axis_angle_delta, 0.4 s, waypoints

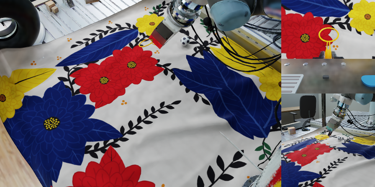R 608 -91 91, 39 8 -92, 21 -98 0, 14. Camera 129 401 708, 45 -39 -80, -63 -77 2

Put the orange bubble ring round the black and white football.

position: -1.5 1.4 4.8; rotation: -0.32 0.76 0.56 35.2; gripper: 0.0
